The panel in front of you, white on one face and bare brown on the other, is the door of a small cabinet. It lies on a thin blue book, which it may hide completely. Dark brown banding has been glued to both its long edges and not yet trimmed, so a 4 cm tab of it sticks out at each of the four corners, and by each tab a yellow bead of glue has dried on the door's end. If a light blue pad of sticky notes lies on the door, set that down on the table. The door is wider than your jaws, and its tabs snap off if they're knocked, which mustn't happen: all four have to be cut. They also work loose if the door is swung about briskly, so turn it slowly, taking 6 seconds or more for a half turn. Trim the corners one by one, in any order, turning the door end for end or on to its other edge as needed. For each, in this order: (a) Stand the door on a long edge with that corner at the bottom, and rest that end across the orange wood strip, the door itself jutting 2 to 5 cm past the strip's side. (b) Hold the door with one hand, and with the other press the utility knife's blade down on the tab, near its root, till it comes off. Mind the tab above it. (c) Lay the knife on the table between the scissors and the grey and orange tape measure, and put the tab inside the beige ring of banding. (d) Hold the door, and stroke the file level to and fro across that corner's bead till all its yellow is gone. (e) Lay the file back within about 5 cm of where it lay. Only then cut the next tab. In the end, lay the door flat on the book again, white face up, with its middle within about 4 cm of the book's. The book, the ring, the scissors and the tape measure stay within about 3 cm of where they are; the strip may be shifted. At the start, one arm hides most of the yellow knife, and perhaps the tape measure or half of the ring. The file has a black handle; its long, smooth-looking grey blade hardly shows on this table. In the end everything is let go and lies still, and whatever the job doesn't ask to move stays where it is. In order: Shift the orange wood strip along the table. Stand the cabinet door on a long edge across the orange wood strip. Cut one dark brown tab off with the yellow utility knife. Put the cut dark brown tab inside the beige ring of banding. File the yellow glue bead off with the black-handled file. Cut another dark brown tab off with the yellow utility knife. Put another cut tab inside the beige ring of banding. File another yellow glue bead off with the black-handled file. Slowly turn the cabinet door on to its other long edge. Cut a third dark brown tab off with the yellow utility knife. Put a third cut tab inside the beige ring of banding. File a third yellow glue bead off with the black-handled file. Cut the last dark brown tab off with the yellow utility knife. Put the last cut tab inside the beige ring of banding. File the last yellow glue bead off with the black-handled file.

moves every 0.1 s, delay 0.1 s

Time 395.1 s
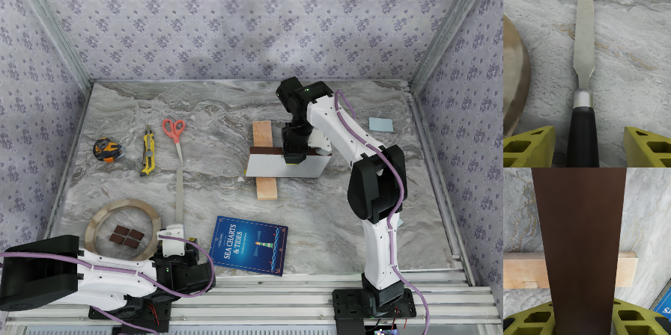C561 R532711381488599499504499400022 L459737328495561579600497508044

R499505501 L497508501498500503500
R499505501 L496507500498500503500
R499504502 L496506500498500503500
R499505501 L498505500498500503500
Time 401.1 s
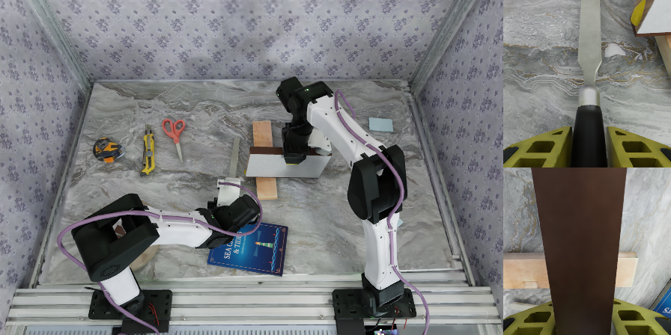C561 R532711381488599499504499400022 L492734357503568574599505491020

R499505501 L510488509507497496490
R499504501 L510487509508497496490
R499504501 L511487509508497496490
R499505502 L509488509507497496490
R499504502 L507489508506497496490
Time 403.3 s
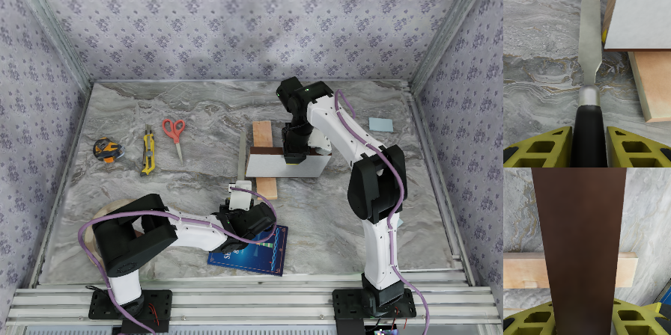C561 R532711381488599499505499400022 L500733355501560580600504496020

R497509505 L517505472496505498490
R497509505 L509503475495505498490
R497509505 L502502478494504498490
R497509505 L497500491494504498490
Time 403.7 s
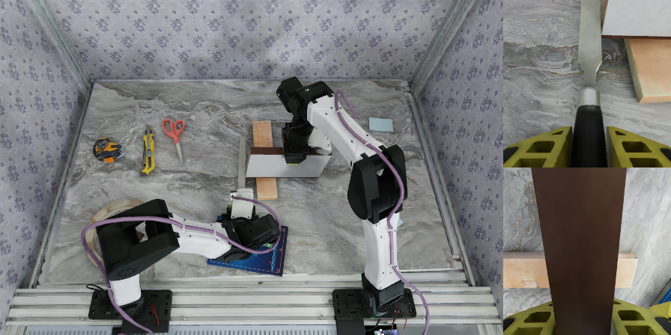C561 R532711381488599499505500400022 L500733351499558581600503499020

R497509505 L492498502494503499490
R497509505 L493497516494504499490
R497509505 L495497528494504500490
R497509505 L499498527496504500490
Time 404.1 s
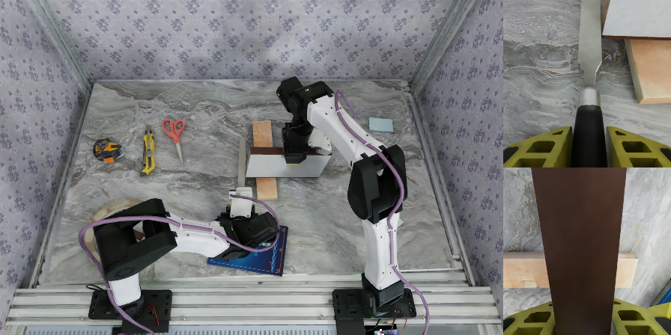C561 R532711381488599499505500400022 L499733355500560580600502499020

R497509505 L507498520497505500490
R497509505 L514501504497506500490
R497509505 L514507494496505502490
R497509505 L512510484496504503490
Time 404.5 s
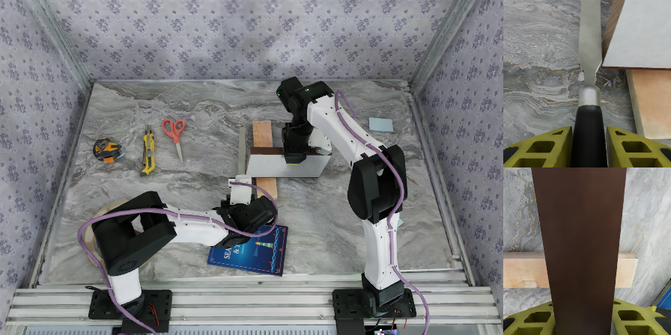C561 R532711381488599499505500400022 L501731360501559580600500499020

R497509505 L512511478495504503490
R497509505 L514511472495505502490
R497509505 L516510470494505501490
R497509505 L516509469494506500490
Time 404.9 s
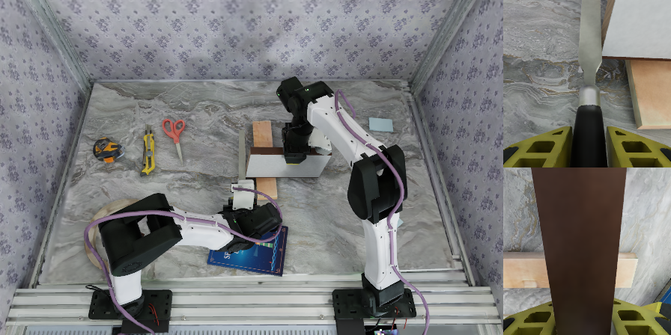C561 R532711381488599499506500400022 L501732356497558582600502502020

R497508505 L516509469493507499490
R497509505 L507507473493508499490
R497509505 L499505477493510499490
R497509505 L491503486493511499490
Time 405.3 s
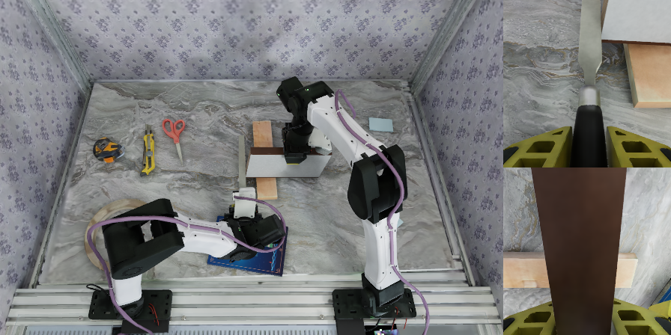C561 R532711381488599499506500400022 L501732352496557582600503502020

R497509505 L485499494493511499490
R497509505 L489495513495509499490
R497509505 L494495527496507500490
R497509505 L498497531496505501490
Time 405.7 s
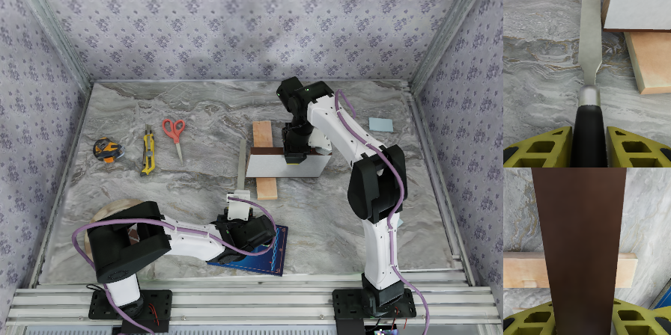C561 R532711381488599499506500400022 L498732353503560580600501496020

R497509505 L504499528497506501490
R497509505 L512501514497506501490
R497509505 L515506503497506501490
R497509505 L513509490496506502490
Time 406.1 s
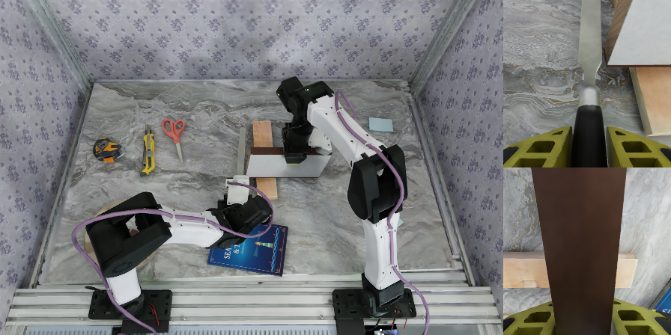C561 R532711381488599499506500400022 L500731360503560580600500496020

R497509505 L511510483496505502490
R497509505 L512509477496504501490
R496509505 L515509472496505501490
R497508505 L515509469495505500490
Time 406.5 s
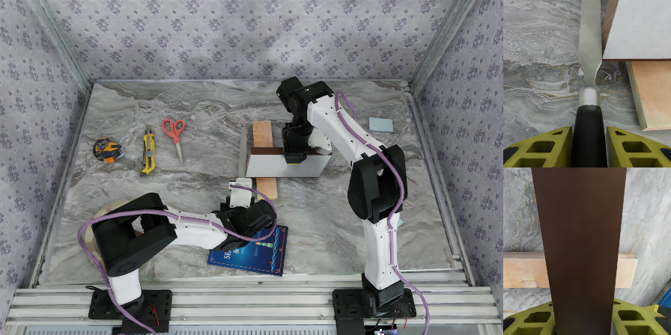C561 R532711381488599499506500400022 L500732357501558581600502497020

R497509505 L516509468494506500490
R496509505 L510508470494506499490
R497509505 L504507473493506499490
R496509505 L492504479493506499490
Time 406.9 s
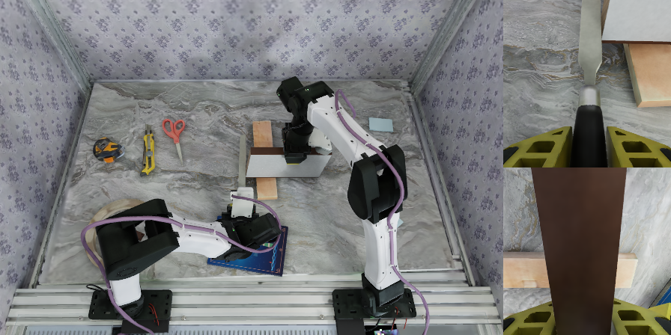C561 R532711381488599499506500400022 L500732352499557582600503499020

R496509505 L479502482493505499490
R497508504 L467497491493504499490
R497507504 L460492502495503500490
R497507504 L466493507496502501490
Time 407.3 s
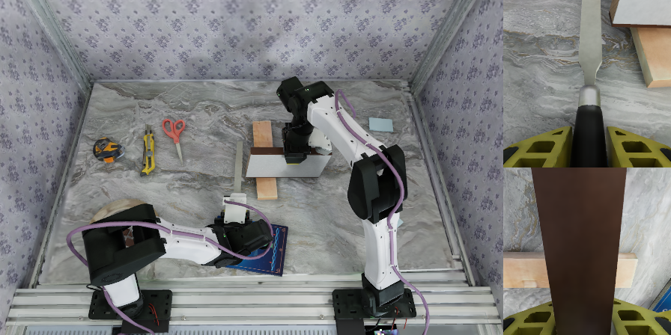C561 R532711381488599499506500400022 L495732348502560580600501497020

R497507503 L471494511496503502490
R498506503 L478496511496505502490
R498506503 L480496512496505502490
R498506502 L482497510497505502490
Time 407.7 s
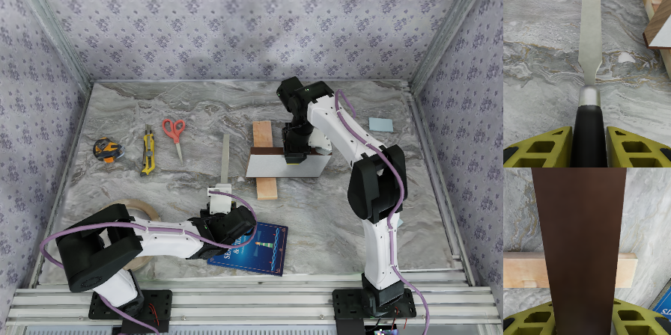C561 R532711381488599499506500400022 L486728354500560580600500499020

R498506502 L487497507497506501490
R498505502 L490499502497506501490
R498505502 L492499502497505501490
R498505502 L494499502497505500490
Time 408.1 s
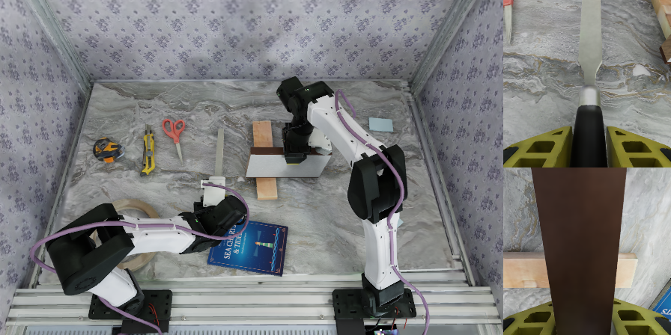C561 R532711381488599499506500400022 L483727357500561580600501498020

R498504502 L493499503497504500490
R499504501 L493498504497504500490
R499504501 L494496505498504499490
R499504501 L496496504498504499490
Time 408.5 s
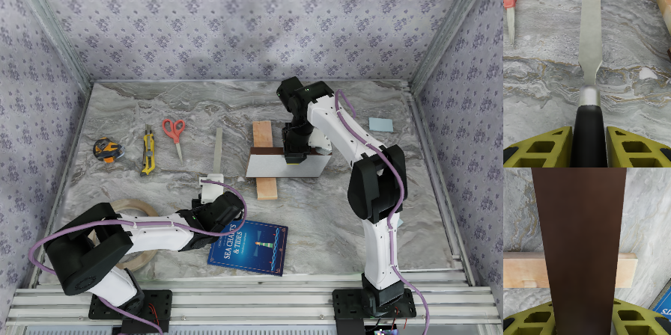C561 R532711381488599499506500400022 L481727359500562579600503498020

R499504501 L498496501499504498490
R499504501 L500496499499505498490
R499504501 L500496499499504498490
R499504501 L499497499498504498490
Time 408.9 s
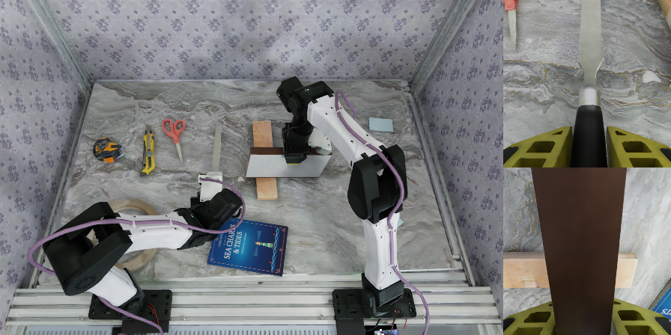C561 R532711381488599499506500400022 L481727360500562579600503498020

R499504501 L498498498498504498490
R499504501 L498499498498503499490
R499504501 L499502497
R499504501 L500503498
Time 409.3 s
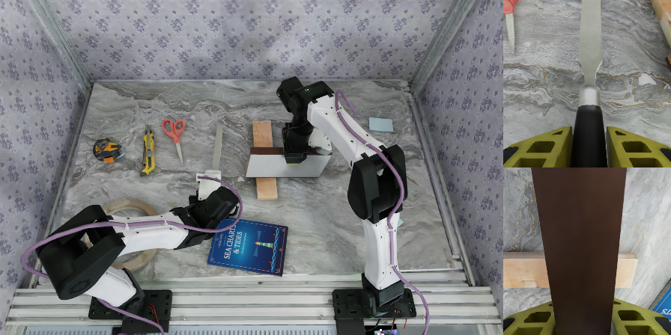C561 R532711381488599499506499400022 L481725360503562578600501495020

R499504501 L499503498
R499504501 L498502499
R499504501 L498501499
R499504501 L498501500
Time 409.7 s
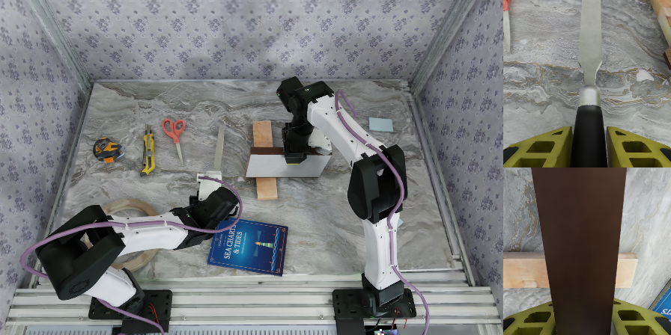C561 R532711381488599499506499400022 L481726360504563578600501494020

R499504501 L498501500
R499504501
R499504501
R499504501
R499504501 L496502499500498501490
R499504501 L494502498500497501490
R499504501 L485504491499494503490
R499504501 L476505485498490504490
R499504501 L468504476498488504490
R499504501 L464502470499487504490
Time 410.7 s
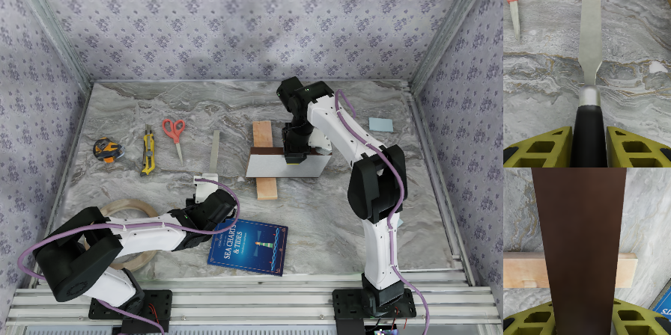C561 R532711381488599499506499400022 L477728357500565576600503498020

R499504501 L466501469500488504490
R499504500 L467499467501489504490
R499504500 L465498466502489504490
R499504500 L468497469502490504490
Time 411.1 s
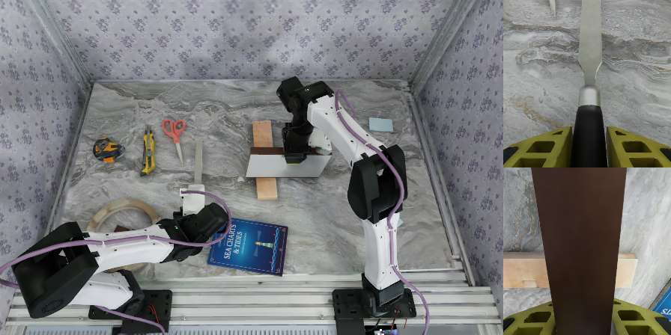C561 R532711381488599499506499400022 L468728346494566575600503506020

R499503500499502499490 L470496470503490502490
R499502500 L471494470505490500490
R500501499 L475497470505492499490
R500500499 L478499473506492498490
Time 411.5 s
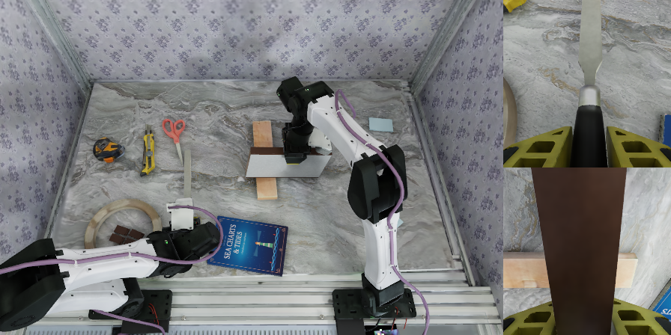C561 R532711381488599499506499400022 L464726338493565575600499510020

R500499499 L483505479505494499490
R500498498498502498490 L488510482505497500490
R501496498498502498490 L490512488505498501490
R501495498498502498490 L493512493505499502490
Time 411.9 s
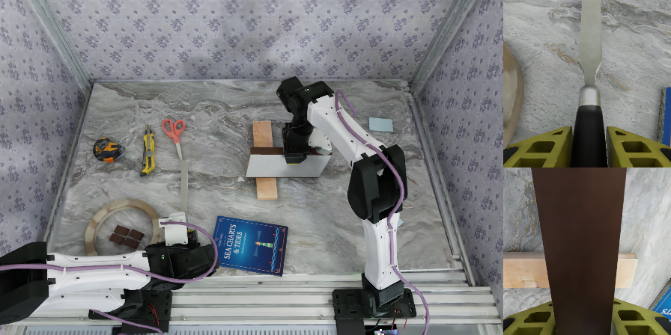C561 R532711381488599498506499400022 L463729330498565576599492510020

R501492498498502498490 L491513498505498504490
R501490497498502497490 L492512501505498505490
R501490497499502497490 L494506502505498504490
R501488497499502498490 L495504503505499503490
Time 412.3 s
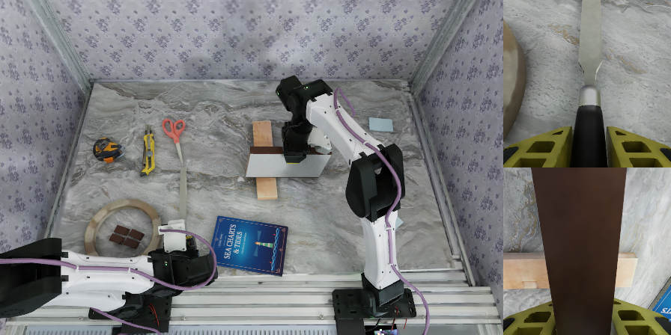C561 R532711381489599497505498400022 L461735329495566575599496510020

R500487497 L495504503505499503490
R500486497 L493505502505499505490
R499485498 L492505502504499506490
R499483499501501498490 L491504501504499506490
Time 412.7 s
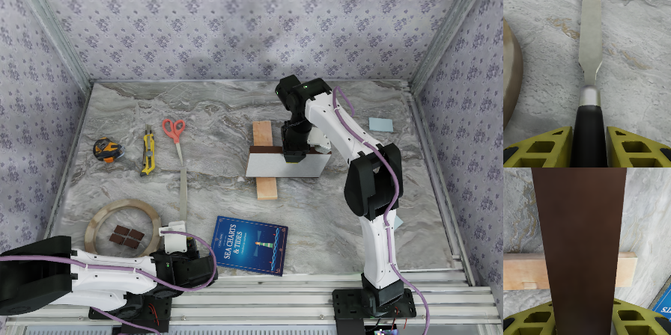C561 R532711381489599496505497400022 L461736329496566575599495510020

R498483499 L491503501504499506490
R498482500 L489503501504499507490
R498482500503501499490 L489503500504499507490
R498482499503501499490 L489502500503499507490
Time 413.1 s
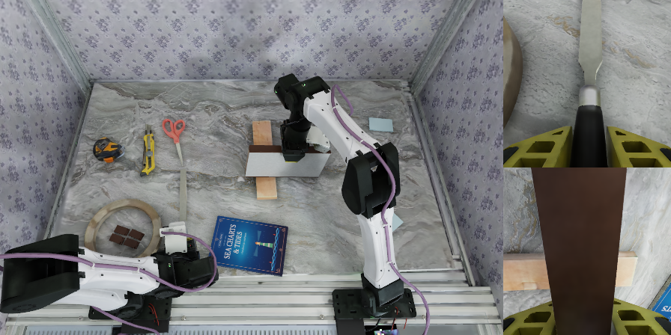C561 R531711382490599495505496400022 L460738329494565576599496510020

R499482499503501500490 L490501500503499506490
R499482499503501500490 L491501500503499506490
R499482499503501500490 L490501500503499506490
R499482499503501499490 L490501500503499506490
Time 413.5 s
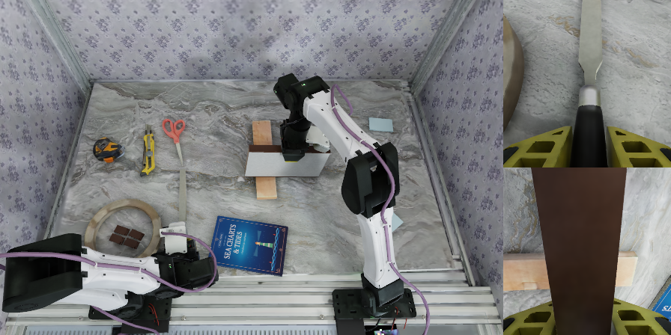C561 R531711382490599495505496400022 L460738329493564576599498510020

R499482499503500500490 L492499500502500504490
R501484498 L495498500502500503490
R503490497 L496498501502500503490
R504492496 L497498501
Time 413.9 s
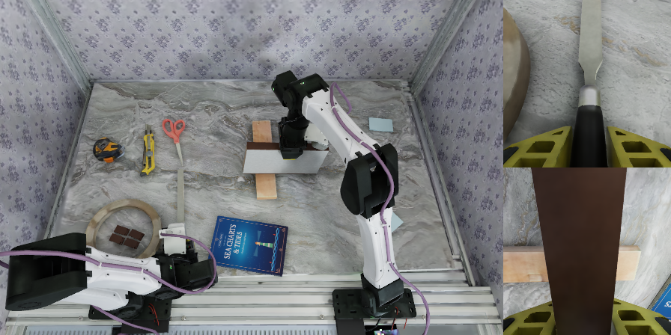C561 R530709382490599497505498400022 L459738329492563577599499510020

R503492498 L497499500
R502492500 L498499500
R501492501
R501493501
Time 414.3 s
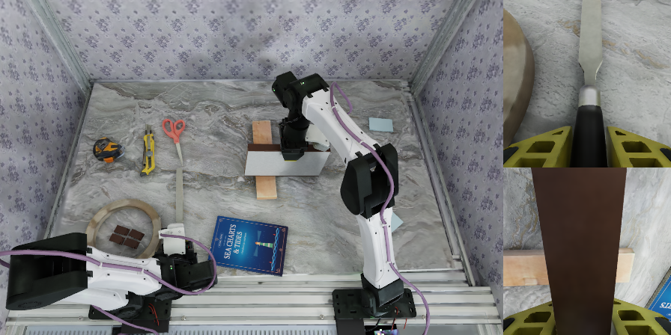C561 R531709382491599496505496400022 L458738329491562578599501511020

R501493501
R500493501
R500494501
R500496501
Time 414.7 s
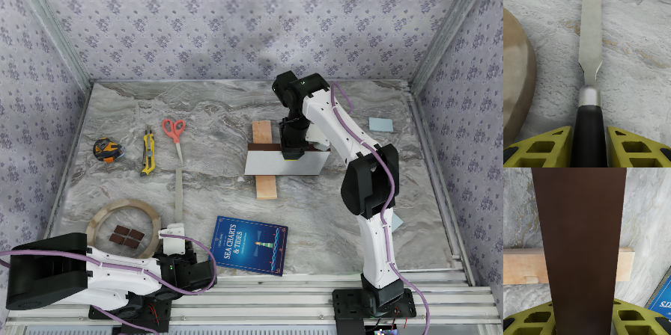C561 R531708382490599497505497400022 L458738329491562578599502511020

R500498501
hold
hold
hold
L501500500500500499523
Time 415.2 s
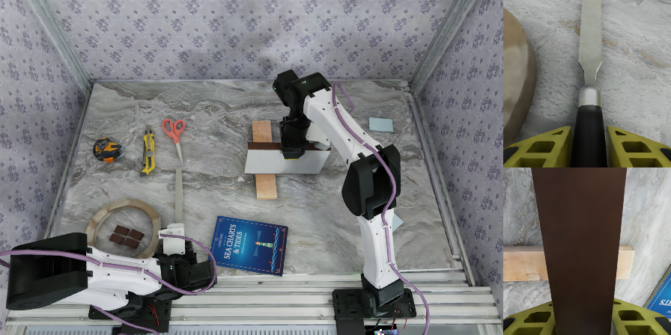C561 R531707382490599497505498400022 L458738329491562578599502511020

L501500500500500499523
L501500500500500499519
L502501499
L502501499
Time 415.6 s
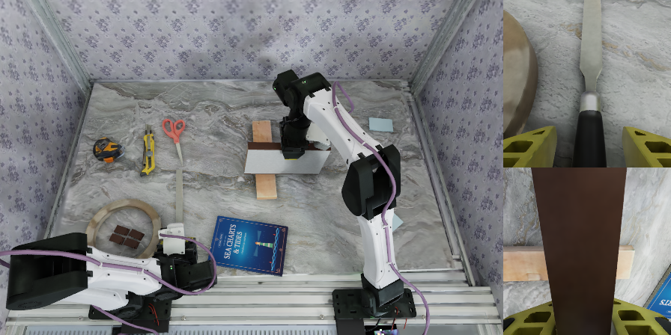C561 R531707382490599497505498400022 L458738329490561579599502511042

L502501499
R499501499500499500490 L500500499
R499501499500497500490 L500499499
R498500497501493499490 L499496499
R498500495501490499490 L498492499
R497500493501485499490 L496489499
R495500489501481499490 L495487498
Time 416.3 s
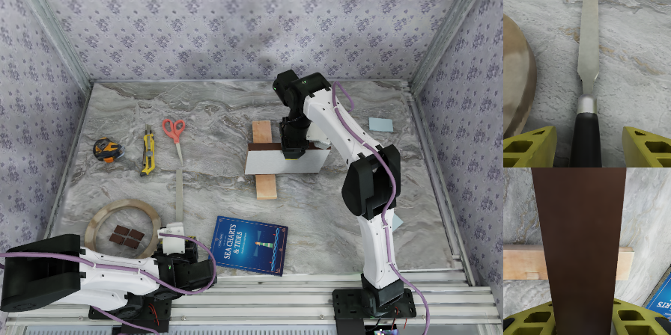C561 R531707382490599498509499400022 L458736329492561579599499511042

R494500486501476498490 L494481498498500503500
R494501483501473498490 L495476498497500504500
R495503481500471497490 L494468499497500504500
R496505481499471496490 L491465500497501504500
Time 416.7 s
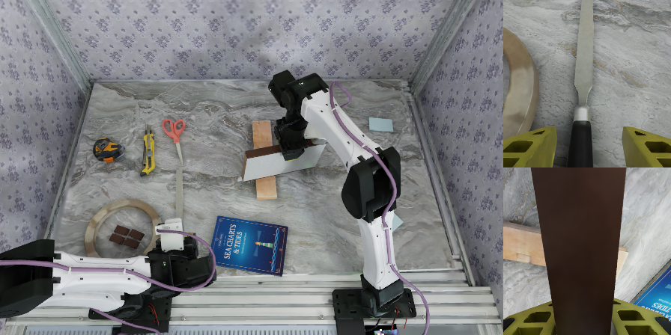C561 R528705378490600499533502406022 L460727330494560579599496511042

R496506482499471496490 L482469504496502506500
R497506481499470496490 L475475508494502508500
R498506479499470495490 L471484511493504508500
R499505479500470495490 L474489511491507508500
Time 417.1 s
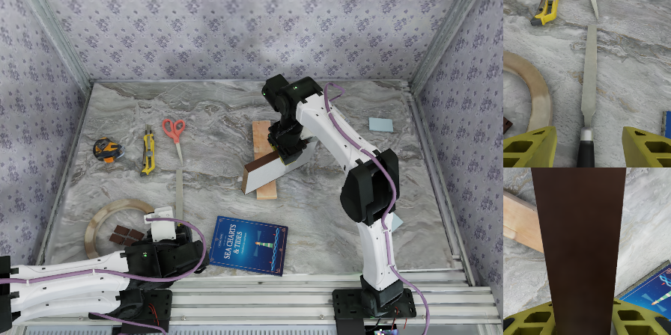C561 R526705375492600499555503416022 L455716333492560580599494514042

R499504480500470495490 L479492511491510506500
R499505481500470496490 L484493511491512505500
R498505482500470496490 L490492512492514503500
R499506482499470495490 L496489514494515500500
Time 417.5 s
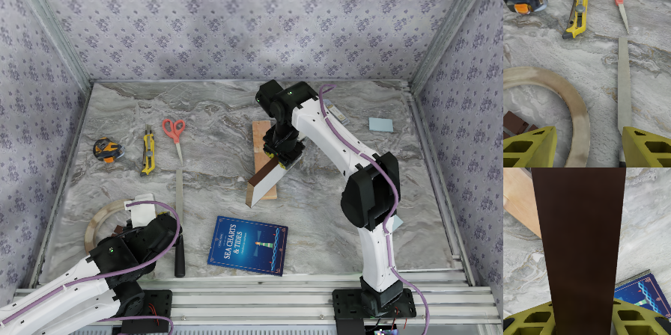C561 R524704370494600499576504435022 L443712337486564576598501518042

R498506483500470495490 L500485517496516498500
R498506482500470495490 L502482520498516496500
R499506481500470495490 L501479523500516495500
R499505482500470496490 L500477526501516494500
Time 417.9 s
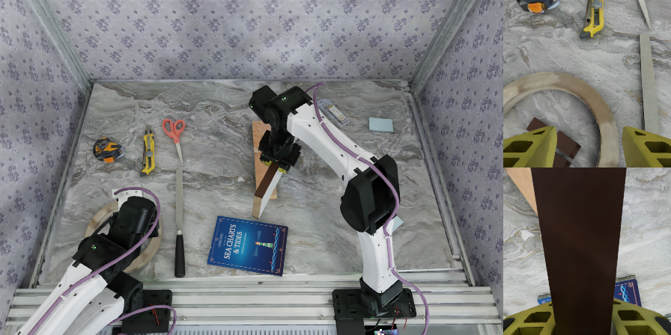C561 R522704365496600499592503462022 L434710340485570570599505516042

R499505483501470495490 L500476528501516495500
R498506483501470495490 L500475530502517495500
R497507482502471493490 L504477527504517495500
R497508482503471492490 L507479524506516495500
